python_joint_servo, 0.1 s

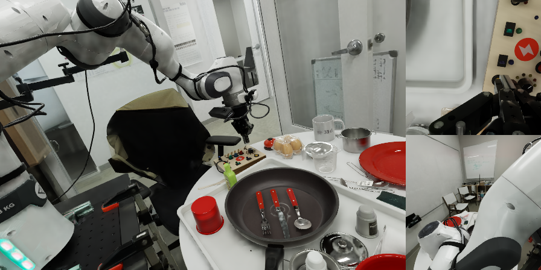R joints 37 69 -21 -74 27 138 7, 670 253 120, 1 -4 -100, -3 100 -4, 0. Camera 240 -477 510, 31 89 -35, 87 -41 -28
arm.servo_j([0.654, 1.207, -0.371, -1.294, 0.466, 2.415, 0.125])
arm.gripper.move(0.000)

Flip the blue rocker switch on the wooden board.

arm.servo_j([0.649, 1.243, -0.360, -1.261, 0.489, 2.445, 0.162])
